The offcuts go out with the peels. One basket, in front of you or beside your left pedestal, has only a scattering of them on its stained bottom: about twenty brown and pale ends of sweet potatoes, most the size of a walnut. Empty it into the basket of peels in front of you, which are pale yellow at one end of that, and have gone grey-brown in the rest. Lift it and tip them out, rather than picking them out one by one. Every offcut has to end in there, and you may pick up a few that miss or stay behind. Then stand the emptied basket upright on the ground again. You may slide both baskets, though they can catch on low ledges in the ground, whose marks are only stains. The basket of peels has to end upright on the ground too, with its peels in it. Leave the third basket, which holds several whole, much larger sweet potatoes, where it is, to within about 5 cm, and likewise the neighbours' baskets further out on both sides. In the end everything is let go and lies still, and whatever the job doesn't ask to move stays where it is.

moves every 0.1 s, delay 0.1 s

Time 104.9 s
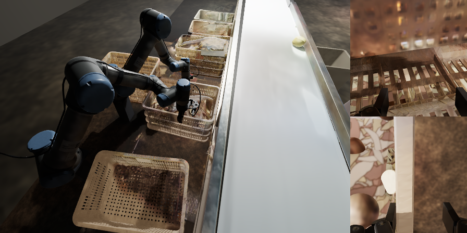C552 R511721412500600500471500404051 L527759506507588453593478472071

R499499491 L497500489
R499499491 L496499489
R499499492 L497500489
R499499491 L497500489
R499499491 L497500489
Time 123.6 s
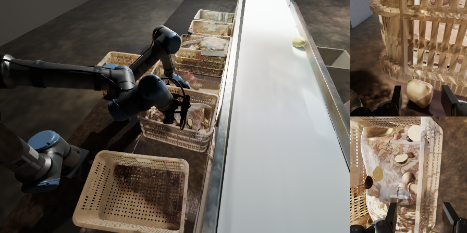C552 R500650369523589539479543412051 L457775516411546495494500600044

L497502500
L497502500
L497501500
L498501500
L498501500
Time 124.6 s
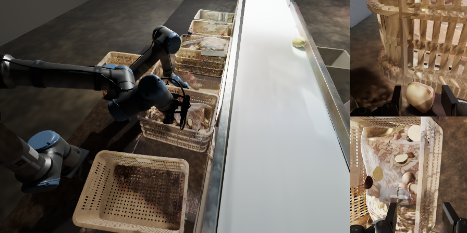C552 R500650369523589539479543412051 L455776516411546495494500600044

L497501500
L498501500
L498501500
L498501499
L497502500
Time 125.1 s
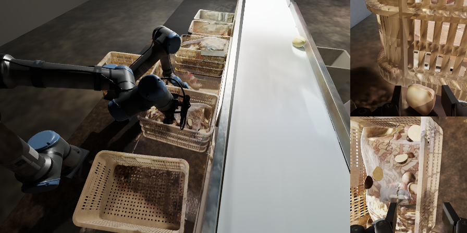C552 R500650369523589539479543412051 L454776516411546495494500600044

L497501500
L497501500
L497500500
hold
L499500500500500501460
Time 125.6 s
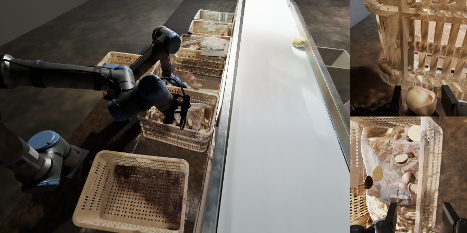C552 R500650369523589539479543412051 L453777516411546495494500600044

L500500500500500500460
L501500500500500500460
L500500500500500500470
L500500500500500500470
L500500500500500500470
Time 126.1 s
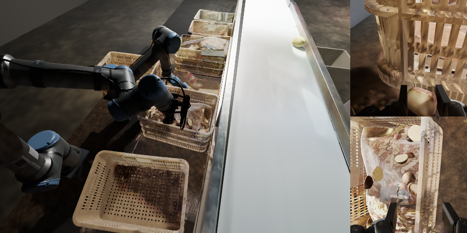C552 R500650369523589539479543412051 L453777516411545495494500600031

hold
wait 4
L503499500
L505497501
L512493503
L517489504
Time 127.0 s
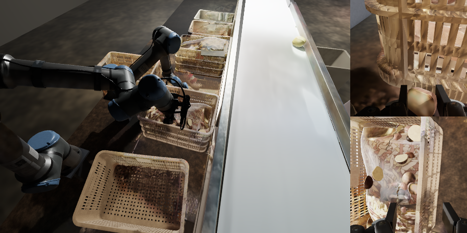C552 R500650369523589539479543412051 L454776516411545495494500600031

L527484506
L532481507
L541475509500500498490
L545470509500500497490
L550461508500501491490
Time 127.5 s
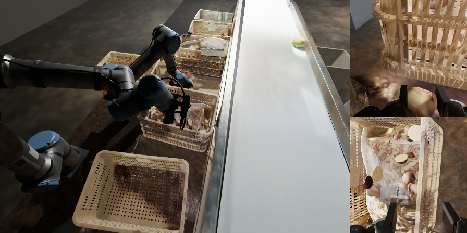C552 R500650369523589539479543412051 L469767519412547495494500600031

L551456507500502487490
L549448503499502483490
L546444500498502482490
L542439496498502480490
L539438494499502479490
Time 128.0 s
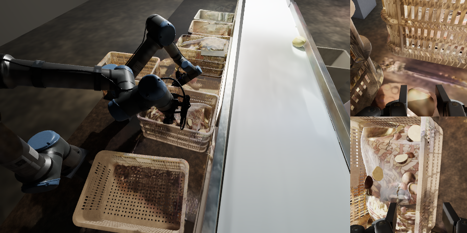C552 R500650369523589539479543412051 L491744520426567496497503600031

L535437491499502479490
L533436490499502479490
L531435487498503479490
L530435485498503478490
L528436479498503478490
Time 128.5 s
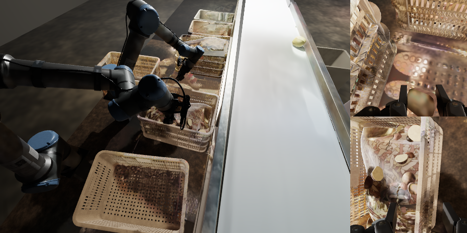C552 R500650369523589539479543412051 L506715515452588496503506600031

L527437474499502478490
L524443463499502478490
L522448455498502478490
L517460443498502480490
L514468437499502482490
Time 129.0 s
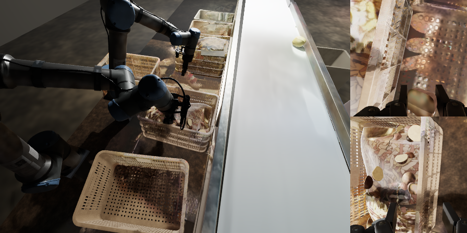C552 R500650369523589539479543412051 L517691498485599495508507599031

L509481431499502485490
L507487429499501487490
L503496427499501492490
L502500427500500495490
L499507428
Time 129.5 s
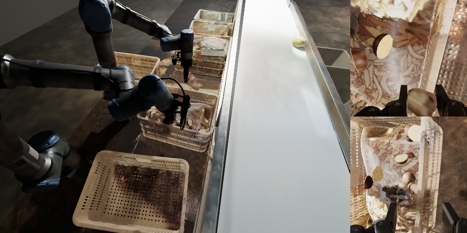C552 R500650369523589539479543412051 L520686466502600494511506599031

L499510428
L497519430
L496525432
L495539442
L496547450
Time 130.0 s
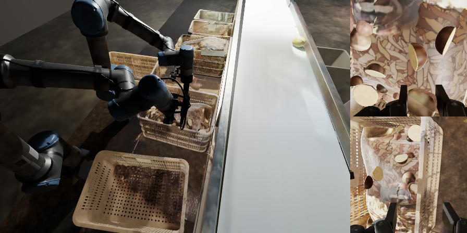C552 R500650369523589539479543412051 L519694435503600494511506599031

L497553467
L498551478
L498543490
L498536494
L499524498
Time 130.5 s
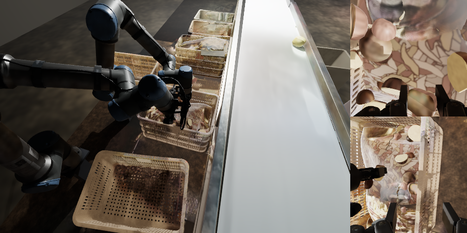C552 R500650369523589539479543412051 L518715425503600494511506599031

L499517499
L499507499
L499503500
hold
hold
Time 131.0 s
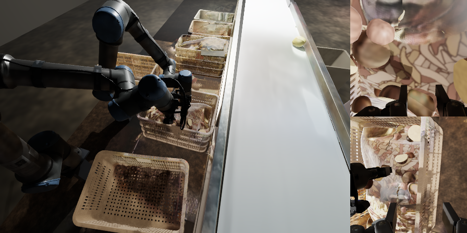C552 R500650369523589539479543412051 L518720425503600494511506599031

hold
L499506499
L499510498
L499513497
L499511497
L499508498500500500518
L499505499500500500518
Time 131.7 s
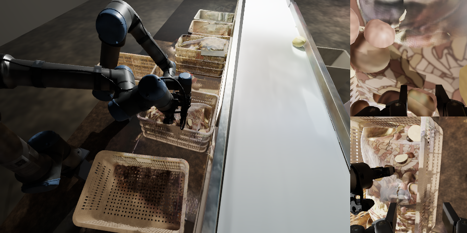C552 R500650369523589539479543412051 L518724424503600494511506599031

L499502500500500500518
L499501500500500500513
L500495500
L500489500
L501474502
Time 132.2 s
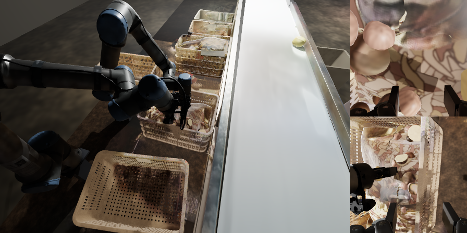C552 R500650369523589539479543412051 L517723424503600494511506599049

L503463504
L506448512500500499539
L508440518500500500539
L512436529499505497539
L514439535498509495527
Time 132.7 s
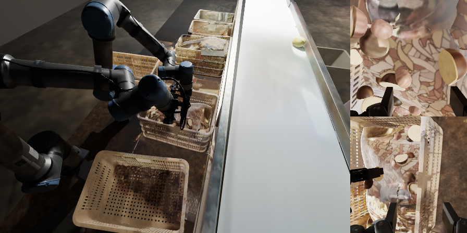C552 R500650369523589539479543412051 L519701430503600494512506599073

L517446544497514492515
L519449547497515491500
L520458553496516490500
L521464556496517490500
L522472561496516491500
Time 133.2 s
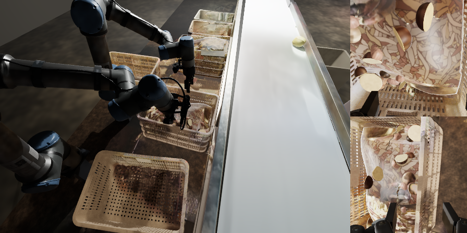C552 R500650369523589539479543412051 L527681452514598486536508593088

L523475562497516491500
L524479564497514492500
L524483565498514492500
L524487566498512493500
L524489566498511494500
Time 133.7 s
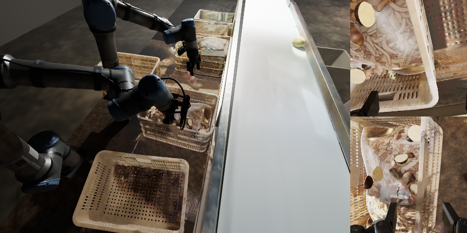C552 R500650369523589539479543412051 L538672481522595478557506582088

L524491566498509495500
L523493565498508496500
L519496556499506497500
L517497547499504497500
L511498530
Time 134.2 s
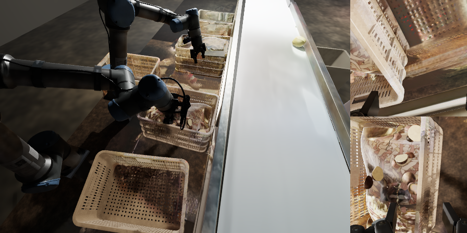C552 R500650369523589539479543412051 L548669508525593473567504574088

L508498521
L503499508
L502499504
hold
hold
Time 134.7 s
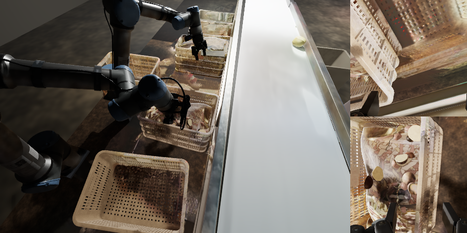C552 R500650369523589539479543412051 L550669513526593472567504574088

R500500500500500500537
R500500500500500500537
R500500500500500500536
R500500500500500500523
R500500500500500500510
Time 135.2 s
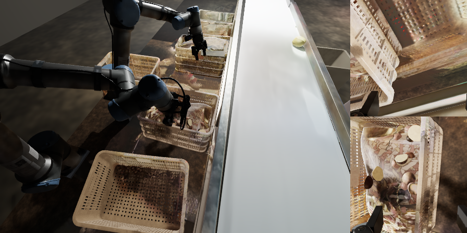C552 R500650369523589539479543412088 L550669513526592472567504574088

hold
hold
hold
hold
hold
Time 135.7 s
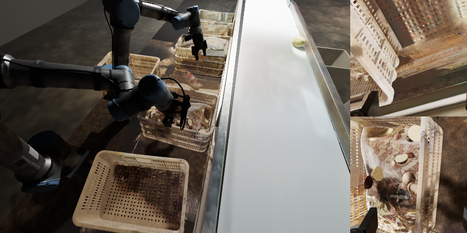C552 R500650369523589539479543412088 L550669513526592472567504574088

hold
hold
hold
hold
hold
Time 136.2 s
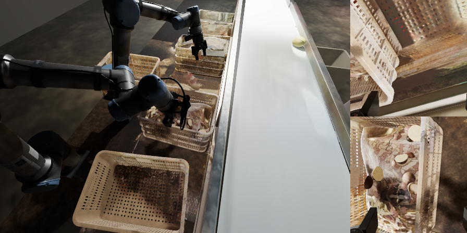C552 R500650369523589539479543412088 L550669513526592472567504574088

hold
hold
hold
hold
hold
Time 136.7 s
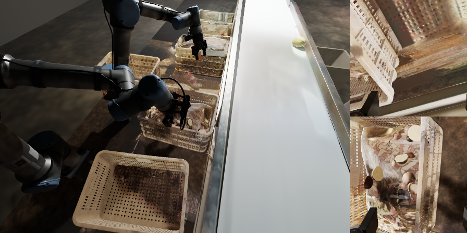C552 R500650369523589539479543412088 L550669513526592472567504574088

done
